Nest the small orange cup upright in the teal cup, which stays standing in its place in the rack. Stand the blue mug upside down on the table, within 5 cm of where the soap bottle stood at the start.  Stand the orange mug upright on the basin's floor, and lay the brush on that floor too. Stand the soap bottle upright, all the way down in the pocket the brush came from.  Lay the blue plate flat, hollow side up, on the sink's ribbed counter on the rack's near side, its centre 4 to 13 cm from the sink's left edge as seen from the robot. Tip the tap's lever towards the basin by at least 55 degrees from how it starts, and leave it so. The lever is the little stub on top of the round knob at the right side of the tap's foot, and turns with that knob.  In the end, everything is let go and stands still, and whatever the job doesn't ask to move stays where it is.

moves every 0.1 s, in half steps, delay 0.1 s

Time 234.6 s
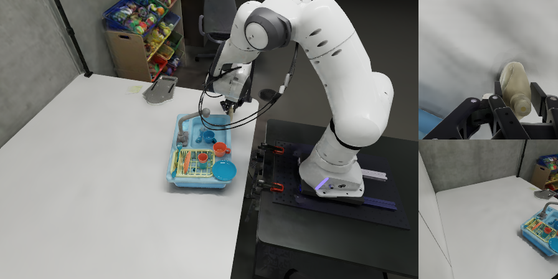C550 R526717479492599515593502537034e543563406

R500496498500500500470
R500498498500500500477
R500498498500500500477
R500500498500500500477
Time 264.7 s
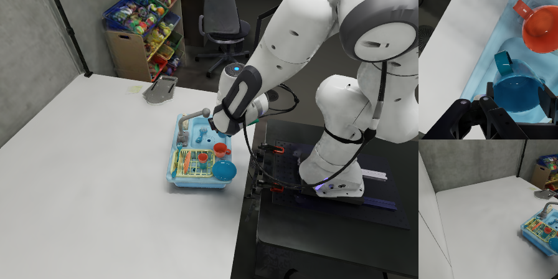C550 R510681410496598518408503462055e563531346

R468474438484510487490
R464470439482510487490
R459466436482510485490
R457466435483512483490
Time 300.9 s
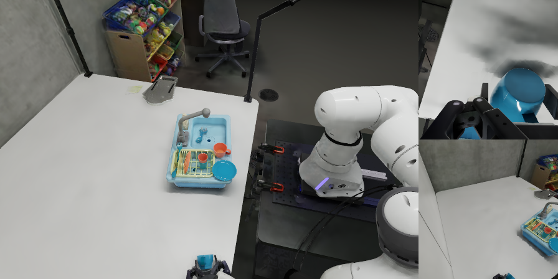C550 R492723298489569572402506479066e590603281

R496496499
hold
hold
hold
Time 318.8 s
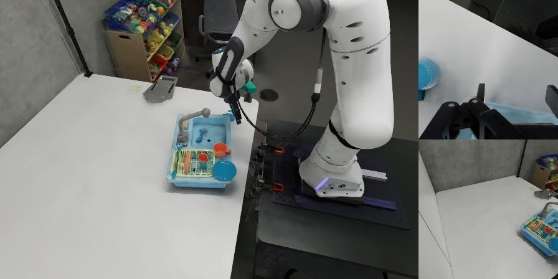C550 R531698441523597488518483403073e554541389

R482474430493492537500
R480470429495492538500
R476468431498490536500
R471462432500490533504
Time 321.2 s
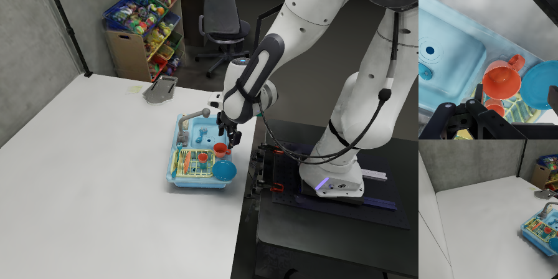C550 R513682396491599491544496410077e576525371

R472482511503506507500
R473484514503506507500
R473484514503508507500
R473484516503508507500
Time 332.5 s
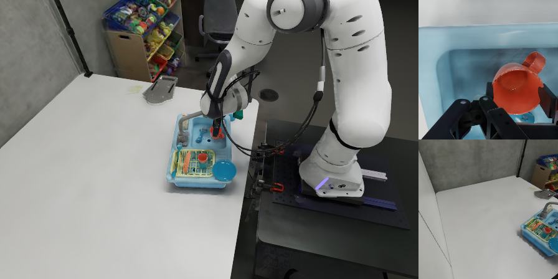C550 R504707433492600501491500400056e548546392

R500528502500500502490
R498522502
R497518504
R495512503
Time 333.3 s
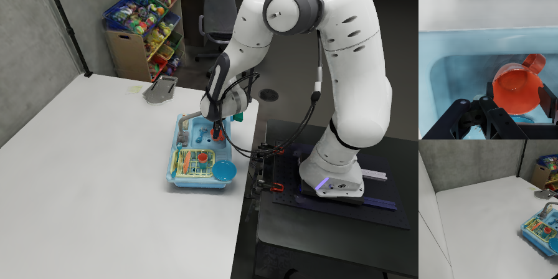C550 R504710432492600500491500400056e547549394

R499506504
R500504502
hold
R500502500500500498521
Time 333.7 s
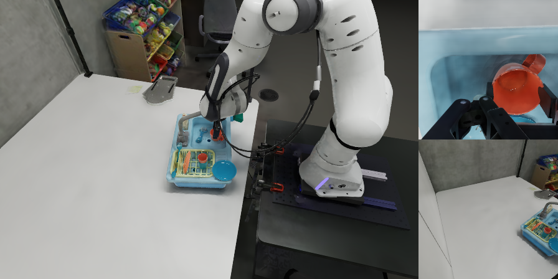C550 R504711433491600501491500400056e547549395

R500502500500500498521
R500502500500500498521
R500502500500500498515
R500498500500500498506
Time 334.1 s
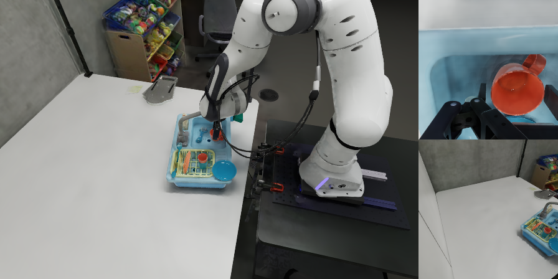C550 R504711433491600501491500400073e547549395

hold
R502496500
R502496498
R502496498
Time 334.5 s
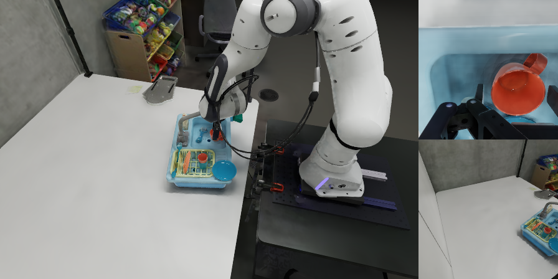C550 R504712433492600501492501400076e546550394

R502496498
R503496496
R503496496
R515484486494500497500
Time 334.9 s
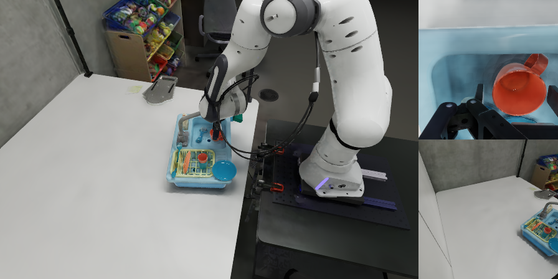C550 R504711433492600502491501400076e546549394

R529470477493500493500
R529444477493498493500
R524420480497498495500
R519400483
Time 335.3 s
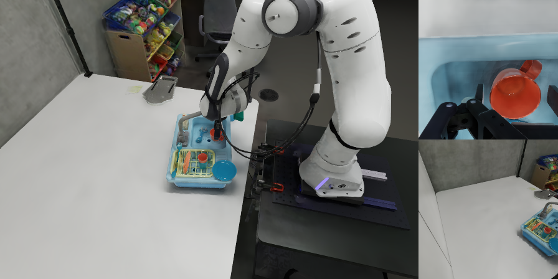C550 R506708432496600499491499400076e548546390

R521390485
R523394486499500504500
R525400486
R520412489501500506500
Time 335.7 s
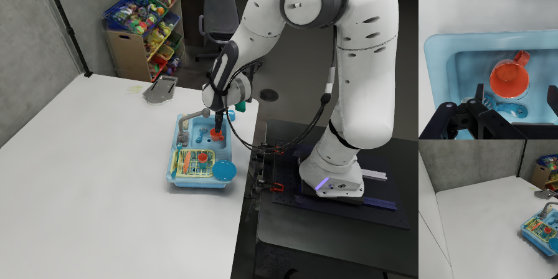C550 R507694432495600500491499400076e555538384

R513422494503498507500
R509446494503498507500
R508466491
R510482490
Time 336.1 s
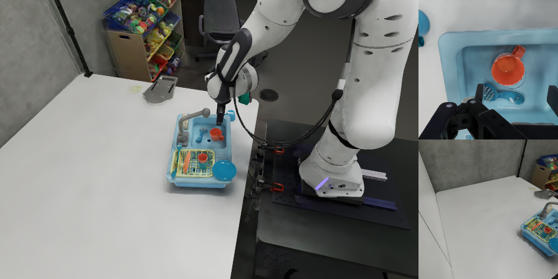C550 R508686433492600501490500400076e562533381

R508492491
R507494495
R505492497
R503492496
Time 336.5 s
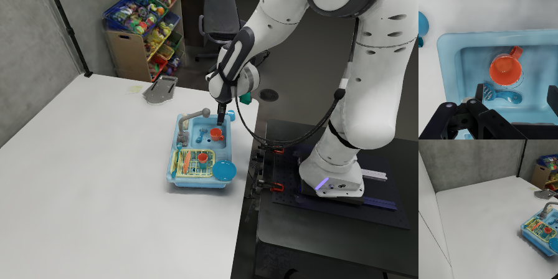C550 R509686432492600501491500400076e563532380

R502492498
R502494500
hold
hold
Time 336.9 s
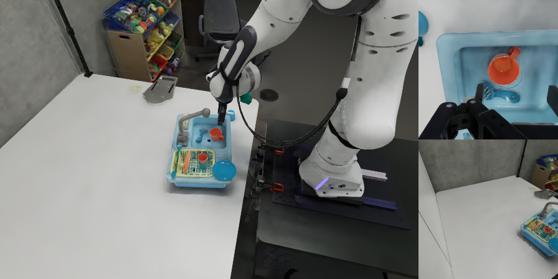C550 R509685431491600501491500400076e564531380

hold
R499502504
R499502504
R499502504
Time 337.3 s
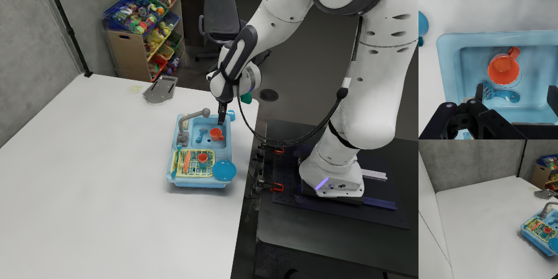C550 R509684431491600501491500400076e565531380

R499502504
R499502504
R499502504
hold
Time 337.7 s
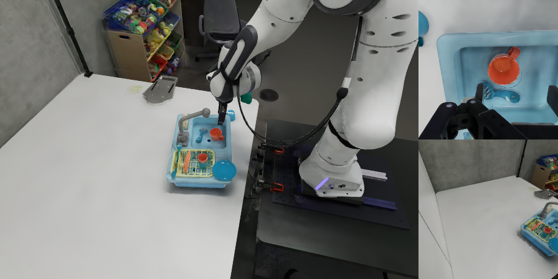C550 R509684431491600501491500400076e565531380

hold
hold
hold
hold
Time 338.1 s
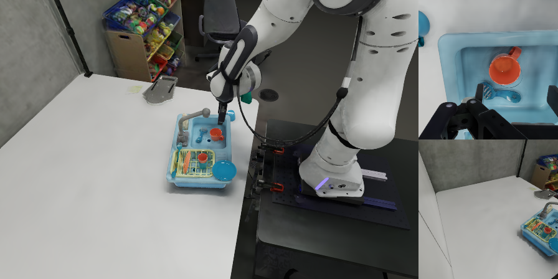C550 R509684432491600501491500400076e565531380

done
